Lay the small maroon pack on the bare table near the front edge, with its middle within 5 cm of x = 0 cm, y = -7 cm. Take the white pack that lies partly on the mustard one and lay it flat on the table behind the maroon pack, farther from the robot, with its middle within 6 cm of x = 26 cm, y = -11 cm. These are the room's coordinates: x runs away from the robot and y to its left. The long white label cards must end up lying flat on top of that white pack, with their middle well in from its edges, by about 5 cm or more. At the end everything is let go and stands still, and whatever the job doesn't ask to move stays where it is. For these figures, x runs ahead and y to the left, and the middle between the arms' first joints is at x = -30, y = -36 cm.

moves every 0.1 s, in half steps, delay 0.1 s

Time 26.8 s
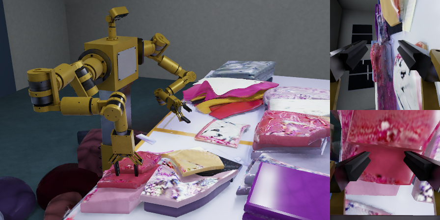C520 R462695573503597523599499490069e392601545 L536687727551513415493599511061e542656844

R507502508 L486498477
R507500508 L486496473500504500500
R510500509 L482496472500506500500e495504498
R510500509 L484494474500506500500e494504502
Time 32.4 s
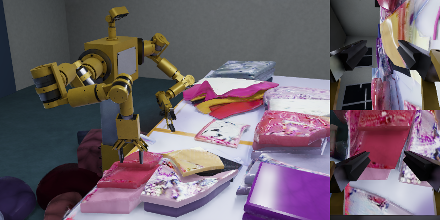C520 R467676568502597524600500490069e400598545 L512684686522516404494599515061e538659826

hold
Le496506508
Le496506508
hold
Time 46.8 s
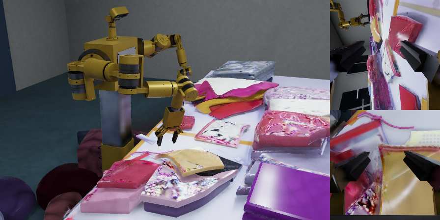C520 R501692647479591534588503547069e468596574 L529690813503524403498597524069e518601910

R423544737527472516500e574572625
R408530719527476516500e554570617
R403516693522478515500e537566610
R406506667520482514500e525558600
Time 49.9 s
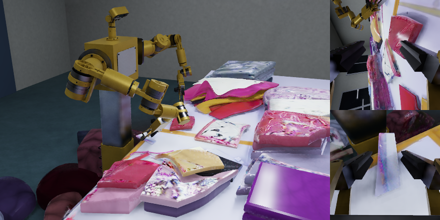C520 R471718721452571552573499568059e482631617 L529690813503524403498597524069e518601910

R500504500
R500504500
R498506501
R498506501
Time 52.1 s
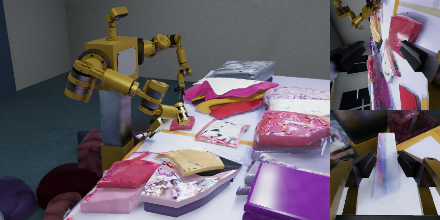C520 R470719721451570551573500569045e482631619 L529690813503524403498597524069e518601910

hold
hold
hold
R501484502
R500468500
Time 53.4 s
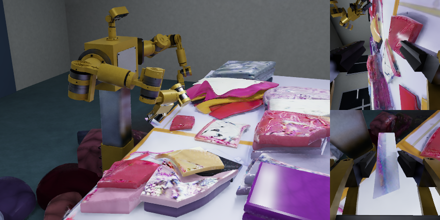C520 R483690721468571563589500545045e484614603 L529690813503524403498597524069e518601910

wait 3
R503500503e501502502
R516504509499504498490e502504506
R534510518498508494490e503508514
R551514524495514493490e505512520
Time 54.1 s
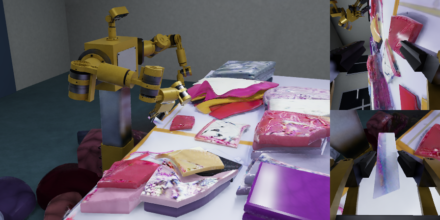C520 R487690722472572563591498542045e484612603 L529690813503524403498597524069e518601910

R566514532495518493490e506516528
R579514538497522491490e506518534
R592514544496528489490e505522538
R603510546497530491490e505524545
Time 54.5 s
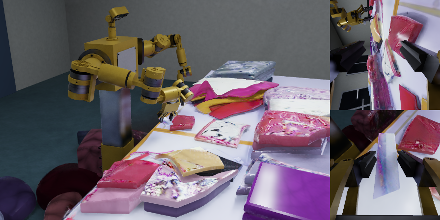C520 R503693728486576564596494528045e485615609 L529690813503524403498597524069e518601910

R611506550499534492490e505524551
R617502548501538491490e502526552
R620498545501542491490e500526555
R619496543504544494490e497526558
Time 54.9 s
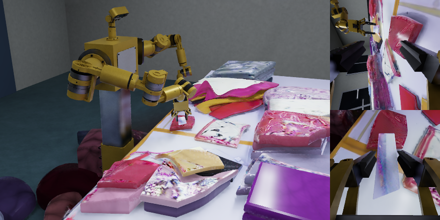C520 R528694737510577563599487501045e485620618 L529690813503524403498597524069e518601910

R617494537507544495490e496526561
R612496528508546497490e494526561
R604496523508546499490e492524562
R595500515509544501490e490522561
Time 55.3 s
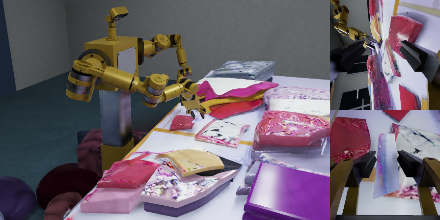C520 R554693742534574558593484466045e484625630 L529690813503524403498597524069e518601910

R584504509510544503490e487520560
R572510504510542505490e486518556
R558514503510538505490e484516552
R546518499510536505490e485514548
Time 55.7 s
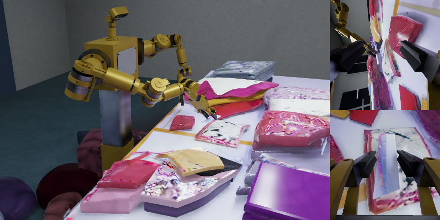C520 R573694742550571549577489437045e482629642 L529690813503524403498597524069e518601910

R535520496508532506490e486512543
R526522495508528504490e486510539
R518522498508526504490e487508534
R511522496506520504490e488506532
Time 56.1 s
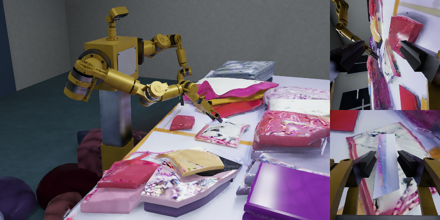C520 R581698740559569541560495420045e479631650 L529690813503524403498597524069e518601910

R506518500504514505490e490504527
R502514499503510503490e492502520
R499506503503506503490e495502510
Re498500505
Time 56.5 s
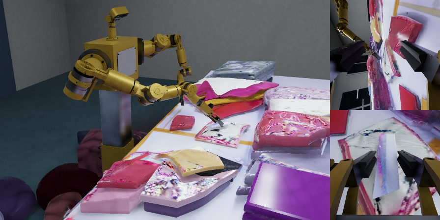C520 R582702739561570536552499415045e477632654 L529690813503524403498597524069e518601910

hold
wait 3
R500502500
R500504500
R500506500499502498490
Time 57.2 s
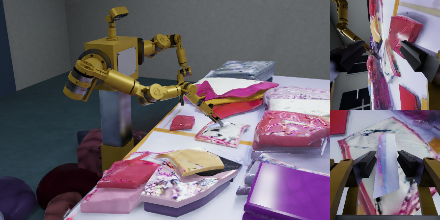C520 R582702739561570536551500414045e477632655 L529690813503524403498597524069e518601910

R500506500
R499504503
R501504502
R500504500
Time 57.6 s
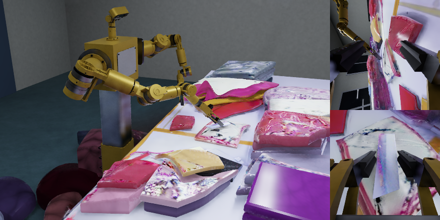C520 R583703739562570536551499414045e477633655 L529690813503524403498597524069e518601910

R500506500
R500506500
R500504500
R500504500
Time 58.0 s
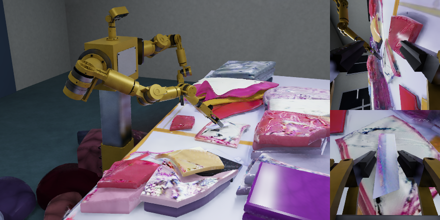C520 R583704739562570536551499414045e477633656 L529690813503524403498597524069e518601910

R500504500
R500506500
R500506500
R500506500
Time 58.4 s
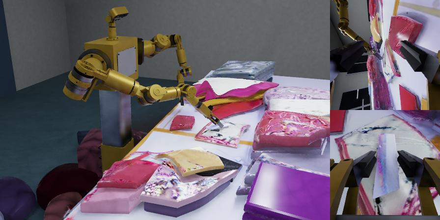C520 R583705739562570536551499414045e476633656 L529690813503524403498597524069e518601910

hold
R500504500
R500504500
R500506500
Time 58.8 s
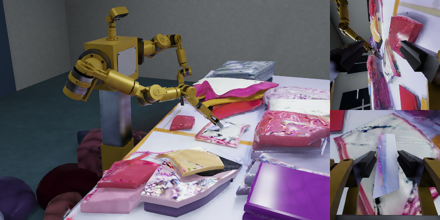C520 R583706739562570536551499414045e476633656 L529690813503524403498597524069e518601910

R500504500
R500504500
R500506500
R500506500
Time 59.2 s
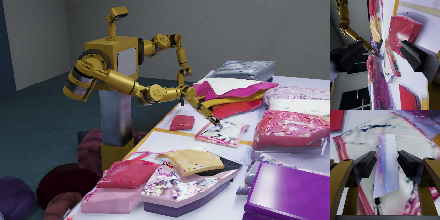C520 R583707739562570536551499414045e476633656 L529690813503524403498597524069e518601910

R500504500
R500500500
hold
hold
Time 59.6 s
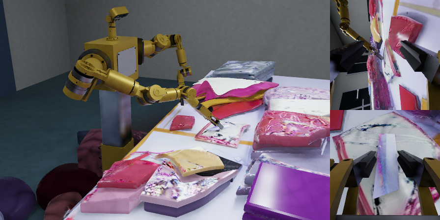C520 R583707739562570536551499414045e476634657 L529690813503524403498597524069e518601910

hold
R500500500500500500514
R500500500501500502506
R500500500501500502512
R500498500500500500506
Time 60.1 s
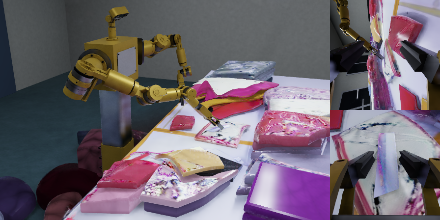C520 R583708739562570536551499414053e476634657 L529690813503524403498597524069e518601910

R497480499500500500505
R494462496
R480436486
R466420476
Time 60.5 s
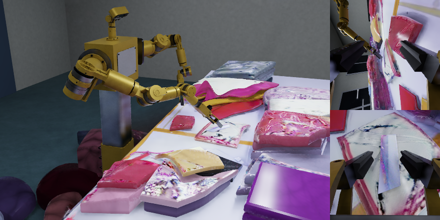C520 R580703740561571536551500414057e477634654 L529690813503524403498597524069e518601910

R451420462
R440426456
R466456470
R495488487
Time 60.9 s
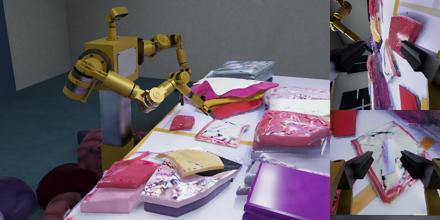C520 R569688734561570536551500414057e479637642 L529690813503524403498597524069e518601910

hold
hold
hold
hold
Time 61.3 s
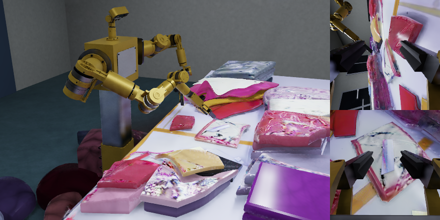C520 R569687733561570536551500414057e479637640 L529690813503524403498597524069e518601910

hold
hold
hold
hold
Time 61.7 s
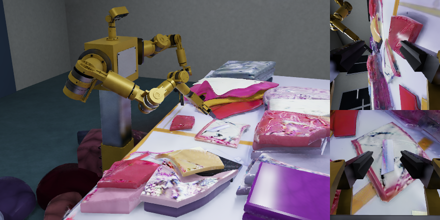C520 R569687733561570536551500414057e479637640 L529690813503524403498597524069e518601910

hold
hold
hold
hold
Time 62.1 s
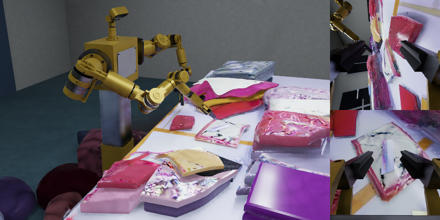C520 R569687733561570536551500414057e479637640 L529690813503524403498597524069e518601910

hold
hold
hold
hold
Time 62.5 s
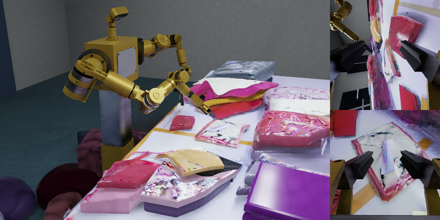C520 R569687733561570536551500414057e479637640 L529690813503524403498597524069e518601910

done
